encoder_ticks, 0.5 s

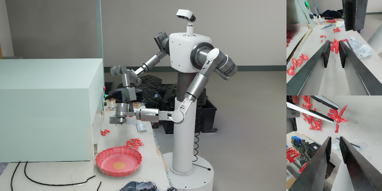R joints 150 -100 -124 -67 49 104 47, 434 51 120, -3 42 -91, 5 -90 -42, 18. L joints -128 -83 131 -61 -92 80 88, 491 79 94, -32 -84 -44, -93 36 -2, 18. Camera 953 1673 878, -33 -88 -34, -94 35 0
3757,908,633,1287,2607,3230,2581,18,597,1104,3544,1352,997,2954,3052,18

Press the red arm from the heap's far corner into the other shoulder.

3749,930,647,1230,2619,3269,2599,23,586,1100,3531,1403,991,2970,3092,0
